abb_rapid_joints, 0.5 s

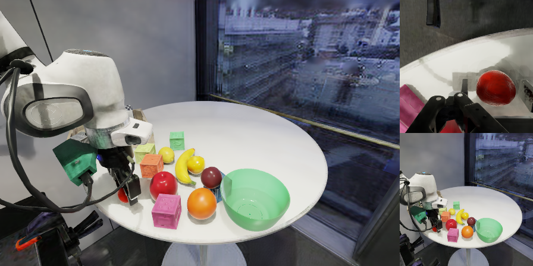R joints -1 0 -4 -163 1 164 -5, 359 -30 22, 0 0 -100, -1 100 0, 65. Camera 253 -419 400, 60 63 -48, 72 -69 -1
MoveAbsJ [-0.6,-0.3,-4.0,-163.2,1.2,163.7,-5.3], vmax, fine, tool0;
g_MoveTo 65.5;

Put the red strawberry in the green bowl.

MoveAbsJ [-0.5,-0.7,-4.0,-163.5,1.1,163.5,-5.2], vmax, fine, tool0;
g_MoveTo 10.4;
